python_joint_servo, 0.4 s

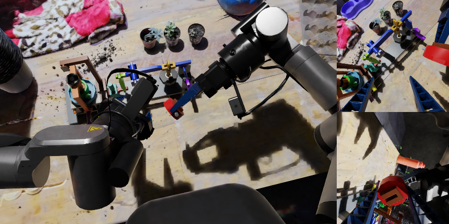R joints -61 -57 48 -68 -140 89 75, 360 -73 189, -36 85 -39, -34 28 90, 54. L joints -84 56 -63 -137 53 82 34, 382 28 185, 59 -27 -76, -64 -73 -24, 68. Camera 144 -7 841, 30 -6 -95, -21 -98 0
right.servo_j([-1.068, -0.990, 0.838, -1.193, -2.449, 1.550, 1.308])
right.gripper.move(0.054)
left.servo_j([-1.459, 0.984, -1.094, -2.389, 0.925, 1.428, 0.592])
left.gripper.move(0.068)

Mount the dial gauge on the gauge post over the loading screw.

right.servo_j([-1.085, -1.002, 0.876, -1.193, -2.476, 1.538, 1.295])
right.gripper.move(0.013)
left.servo_j([-1.530, 1.044, -0.954, -2.373, 1.232, 1.264, 0.898])
